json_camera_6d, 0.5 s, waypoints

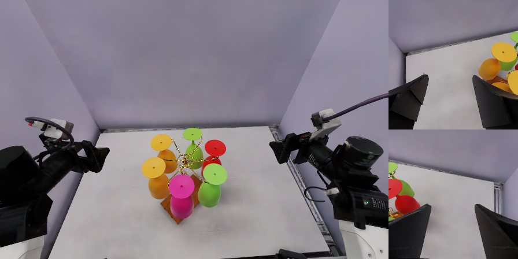R 282 33 548, -30 -56 77, 95 -23 21, 78. L -302 52 527, 22 -58 78, 97 17 -15, 78. Camera 831, 0 -69 -72
{"right": {"position": [0.282, 0.033, 0.548], "rotation": [-0.057, -0.796, -0.603, 0.951, -0.227, 0.209], "gripper": 0.078}, "left": {"position": [-0.302, 0.052, 0.527], "rotation": [0.047, -0.796, -0.603, 0.974, 0.169, -0.148], "gripper": 0.078}}

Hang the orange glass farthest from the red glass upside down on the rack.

{"done": true}
